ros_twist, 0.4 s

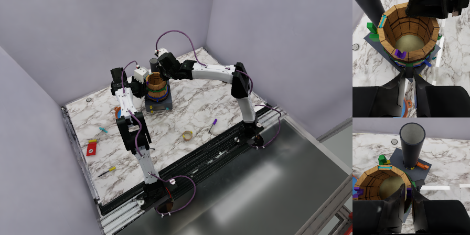R 497 -25 211, 87 2 -49, 6 -100 6, 13. L 461 99 182, 26 -83 -49, -95 -31 2, 15. Camera -183 311 940, 45 -29 -85, -54 -84 0

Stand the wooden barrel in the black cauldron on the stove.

right_twist: {linear: {x: 0.001, y: -0.003, z: 0.000}, angular: {x: 0.00, y: 0.00, z: 0.00}}
right_gripper: {position: 0.000}
left_twist: {linear: {x: 0.000, y: 0.002, z: 0.000}, angular: {x: 0.00, y: 0.00, z: 0.00}}
left_gripper: {position: 0.000}
